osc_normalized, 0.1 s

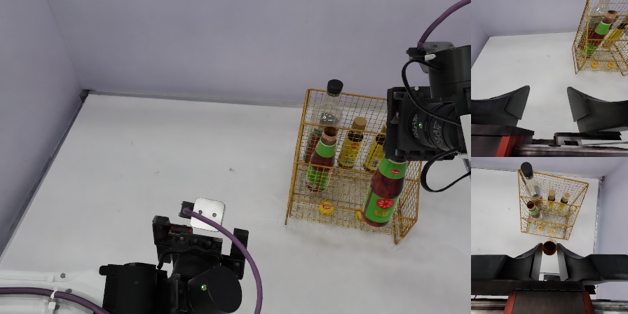R 308 -222 338, 74 4 -68, 8 -100 3, 31. L 200 78 191, 97 -6 -25, -7 -100 -2, 83. Camera -107 -1 777, 64 7 -77, 10 -100 0

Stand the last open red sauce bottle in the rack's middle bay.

[0.021, -0.004, 0.007, 0.002, -0.005, 0.002, 1.00, 0.000, 0.000, 0.000, 0.000, 0.000, 0.000, -0.99]
